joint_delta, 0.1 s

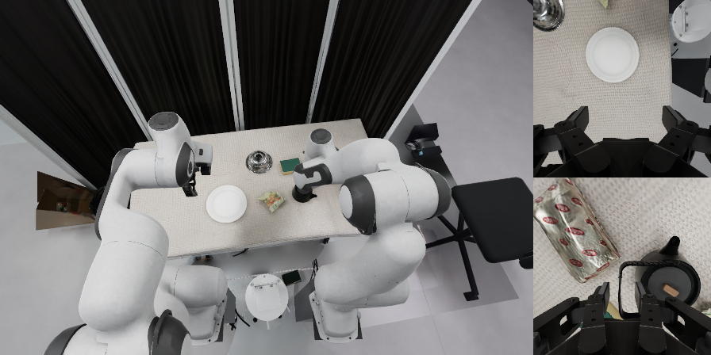R joints -2 9 9 -143 -16 157 96, 490 -195 92, 11 -7 -99, -86 50 -13, 31. L joints 0 -41 1 -153 -1 113 45, 337 250 315, 3 -2 -100, -100 -2 -3, 85. Camera -108 32 1157, 48 -2 -88, -1 -100 2

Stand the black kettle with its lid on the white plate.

R500521497509495516499501
